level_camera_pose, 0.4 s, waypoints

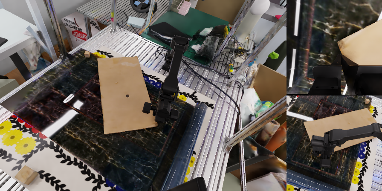R 184 781 432, -3 99 -13, -98 0 22, 0. Camera 797, 11 79 60, 99 -13 0
R546695358497599487402500522000

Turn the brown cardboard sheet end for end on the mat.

R540695356496599484404500527000
